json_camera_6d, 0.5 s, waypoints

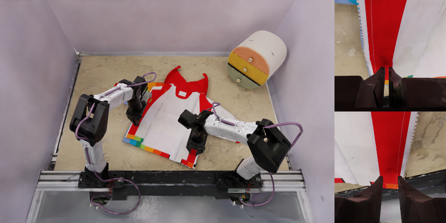R 123 185 946, 3 49 87, 94 29 -19, 22. L -151 55 1020, 7 50 87, 94 26 -22, 7. Camera 971, 0 -46 -89
{"right": {"position": [0.123, 0.185, 0.946], "rotation": [0.341, -0.826, 0.449, 0.940, 0.286, -0.187], "gripper": 0.022}, "left": {"position": [-0.151, 0.055, 1.020], "rotation": [0.335, -0.829, 0.448, 0.940, 0.260, -0.222], "gripper": 0.007}}

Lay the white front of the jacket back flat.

{"right": {"position": [0.118, 0.184, 0.957], "rotation": [0.340, -0.833, 0.436, 0.940, 0.297, -0.167], "gripper": 0.022}, "left": {"position": [-0.152, 0.055, 1.020], "rotation": [0.336, -0.829, 0.447, 0.940, 0.261, -0.221], "gripper": 0.000}}
